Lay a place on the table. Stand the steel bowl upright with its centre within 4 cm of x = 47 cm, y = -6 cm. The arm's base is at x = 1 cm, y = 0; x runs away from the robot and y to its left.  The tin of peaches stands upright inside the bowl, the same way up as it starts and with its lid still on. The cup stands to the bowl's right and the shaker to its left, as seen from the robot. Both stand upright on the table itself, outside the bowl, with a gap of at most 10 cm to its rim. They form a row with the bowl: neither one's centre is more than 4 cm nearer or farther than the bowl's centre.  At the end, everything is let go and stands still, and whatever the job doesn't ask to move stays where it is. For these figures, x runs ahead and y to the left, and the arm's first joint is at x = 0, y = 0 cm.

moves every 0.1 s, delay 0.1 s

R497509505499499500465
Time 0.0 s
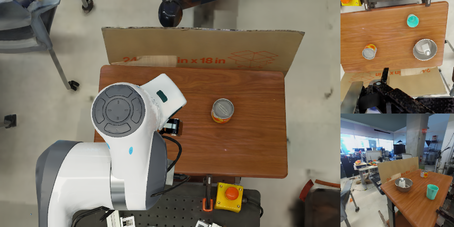C574 R485718305505598519401503511088e483650172

R495518511499497500465
R491529518498495500467
R488537524498494501478
R486541526497493501488
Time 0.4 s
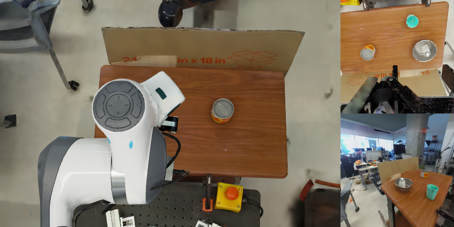C574 R484723307505598518401503510060e483649175

R486543527497493501500
R486542528497492501500
R485541528498492501500
R485540528498492501500
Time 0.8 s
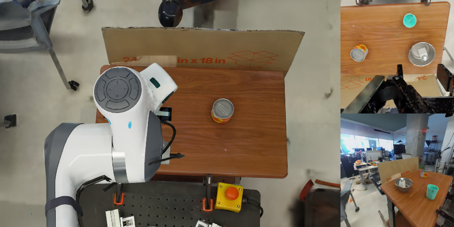C574 R480735314504599515400503504053e484646186

R485539528498493501500
R485538529498493501500
R485537530497492501500
R485537531497492501500
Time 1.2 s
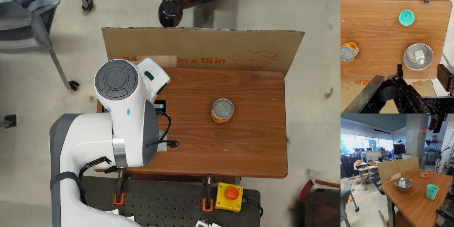C574 R477747320502599512400502498053e484644199

R485537532497492500500
R486538533498492500500
R486538533498492500500
R487539533498492500500
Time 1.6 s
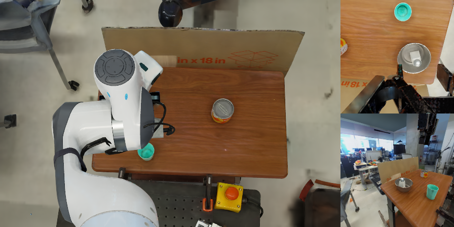C574 R473759327501600509400501491053e485645212

R487539533497492500500
R487539533497492499500
R487539533498492499500
R487540533498492499500
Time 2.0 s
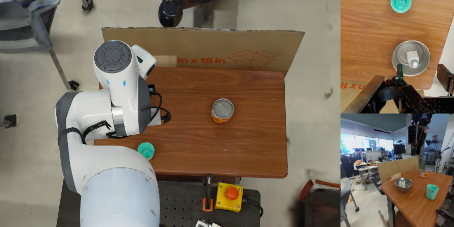C574 R469770334500600506401501485053e485647227

R487541532498492500500
R488541531498492500500
R489540530498493500500
R491530524499494500500
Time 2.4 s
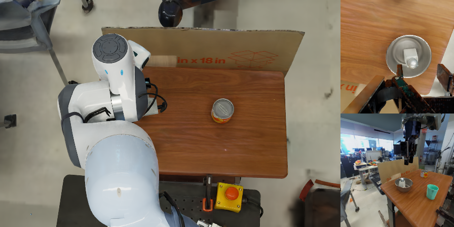C574 R466782341500600502402501479053e484653240

R493527521499495499500
R495523518500495499500
R495520516500495499500
R496518514500495499500
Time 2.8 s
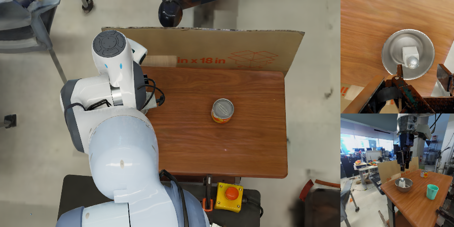C574 R464791345500600500403500475053e484658249

R497513512500496500500
R498511510501497500500
R499510509
R500510508
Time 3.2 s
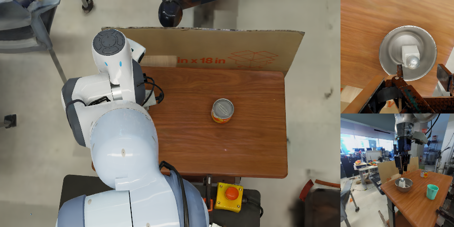C574 R463795347500600499404500473053e484660253

R500510508
R500510508
R501509508
R501506507
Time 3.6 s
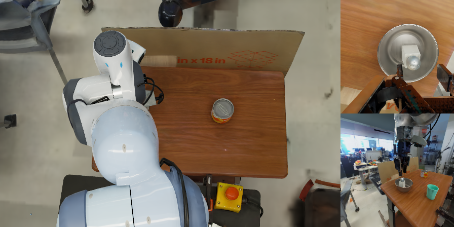C574 R463798347500600499404499473053e484662254

R501503506
R501501506
R502500505
R501500504
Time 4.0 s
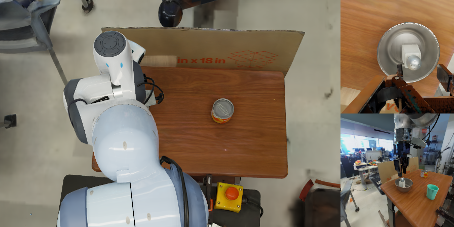C574 R463799348500600500404500472053e484663255

R501501503
R501501502
hold
hold
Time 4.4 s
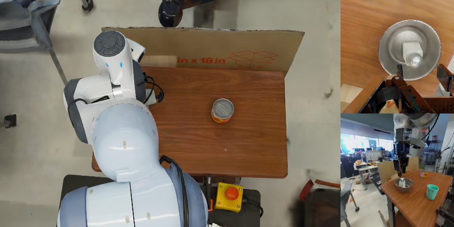C574 R463799349500600501404500472053e484663256

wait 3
R500509500
R499518501
R499529500
R500536499
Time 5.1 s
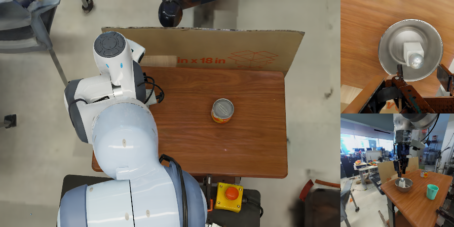C574 R463801349500600501404501471053e484664257

R500536498
R500532498
R500524499
R499517501
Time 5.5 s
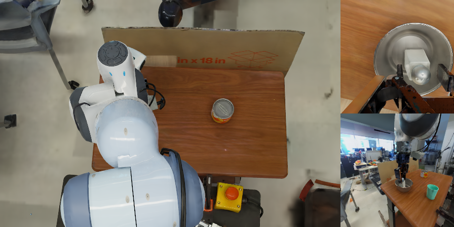C574 R463812348500600500405500470053e483668262

R499509502
R499504502
hold
hold
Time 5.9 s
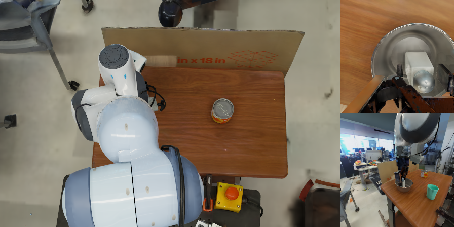C574 R463815348500600500405500470053e483671264

R499499500500501499460
R499499499499501499460
R500500499499501500460
R500500499499501500460
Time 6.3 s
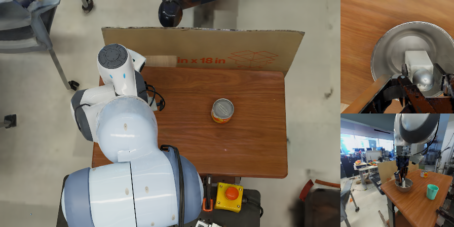C574 R463815349501600501404501471035e483671264

R501500498499500500470
R501500498499500500470
R501500498499500500470
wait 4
R501495496
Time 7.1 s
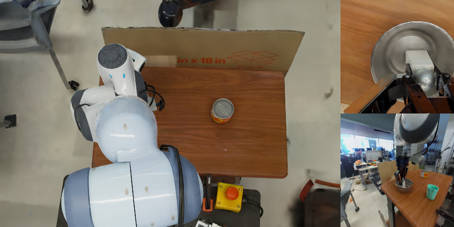C574 R463815349501600501404501471030e483671264

R501490494
R502476493
R502463492
R508452488
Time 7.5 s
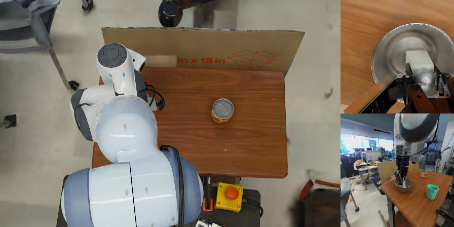C574 R463814348501600500404501471030e483670263

R514447482
R512459480
R507473481
R500485484
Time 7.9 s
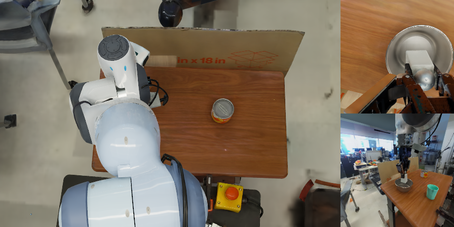C574 R468802348503600500404503472030e484664257

R496493487
R494495489
R495495491
R497494493
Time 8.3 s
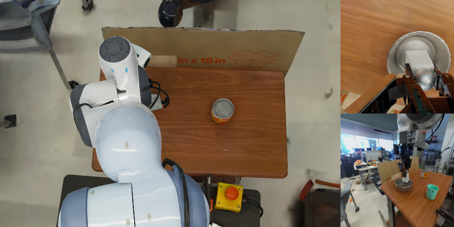C574 R468801345502600499404502472030e485662255

R499494496
R500495499
R500498500
hold
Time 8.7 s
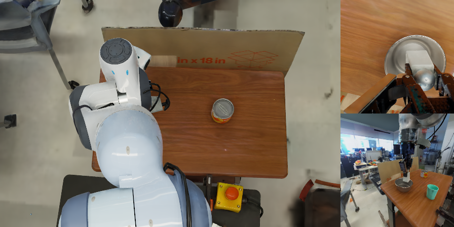C574 R467799343501600499404501471030e485661253

R499502502
R499502503
R499502503
R499502503
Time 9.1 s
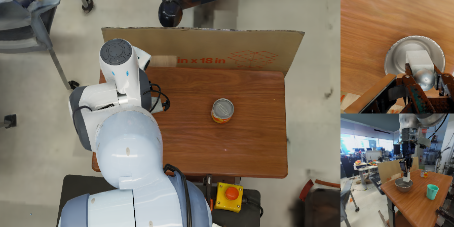C574 R467799343501600500404501471030e485660252

R499502502
R499502502
R499502502
R499503501
R499503501
R499502501
R500502502
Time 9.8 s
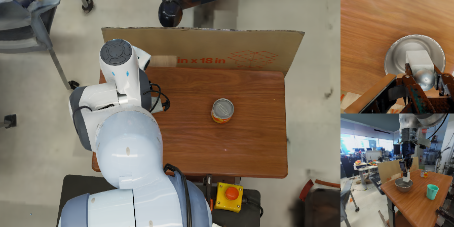C574 R467799343500600500404500471030e485660252

R500501502
hold
R500499502
R500499502
R507493496500501500490
R513488490
R523483481500502500490
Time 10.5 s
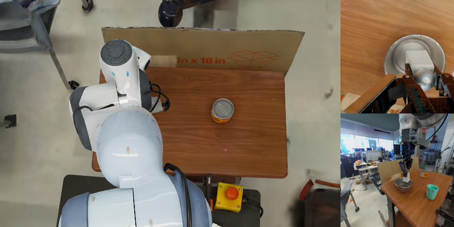C574 R467800344500600500404500471030e485660252

R530478473
R535478464
R537478459
R536488458500501499490
